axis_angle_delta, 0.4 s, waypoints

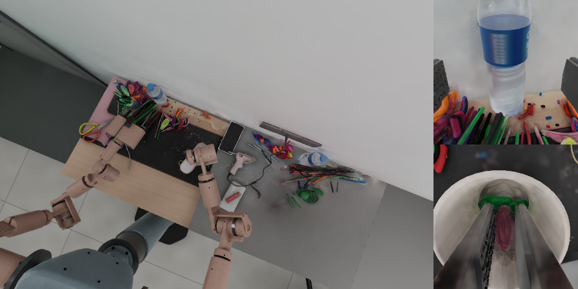R 513 -160 41, -1 1 -100, 94 -35 -1, 13. L 651 150 134, 95 -20 -24, -21 -98 -1, 81. Camera 534 -262 1249, 7 3 -100, 33 -94 0

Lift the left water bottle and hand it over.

right position: -0.1 0.0 -0.2; rotation: -0.98 -0.13 0.13 0.5; gripper: 2.8
left gripper: 8.2
